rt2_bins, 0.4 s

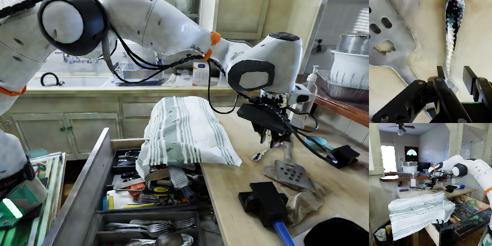R 775 -245 39, 26 7 -96, -25 97 1, 32. Camera 271 -583 370, 41 79 -45, 89 -44 4

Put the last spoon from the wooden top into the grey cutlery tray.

0 128 128 128 128 128 128 162
